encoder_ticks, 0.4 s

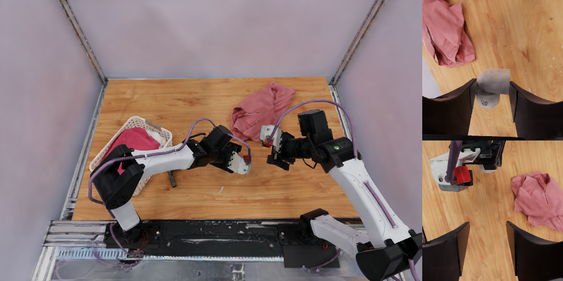R joints 19 57 60 -54 -31 -55, 213 -163 219, 33 67 -66, 94 -18 28, 57. L joints -53 97 61 -12 3 65, 284 -26 88, 35 -55 -75, -77 29 -57, 50. Camera -182 18 953, 52 1 -86, 1 -100 -1
2266,2694,2729,1434,1696,1420,57,1442,3155,2737,1911,2084,2783,50

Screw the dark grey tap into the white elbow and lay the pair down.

2355,2861,2841,1431,1675,1394,57,1302,3034,2494,2236,2049,2895,8
